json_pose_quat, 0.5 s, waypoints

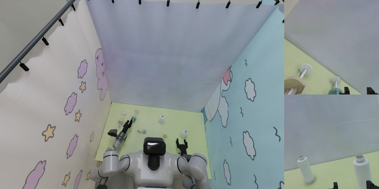R 232 -267 94, 97 2 -25, -4 -98 -21, 61. L 391 202 112, 92 -34 -20, -13 -75 65, 40. Camera -91 44 1321, 55 3 -84, 4 -100 -2
{"right": {"position": [0.232, -0.267, 0.094], "rotation": [0.073, -0.785, 0.080, -0.609], "gripper": 0.061}, "left": {"position": [0.391, 0.202, 0.112], "rotation": [0.325, 0.762, 0.147, 0.541], "gripper": 0.040}}

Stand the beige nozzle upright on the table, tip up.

{"right": {"position": [0.220, -0.206, 0.078], "rotation": [0.206, -0.884, 0.156, -0.390], "gripper": 0.062}, "left": {"position": [0.389, 0.204, 0.115], "rotation": [0.322, 0.765, 0.146, 0.538]}}
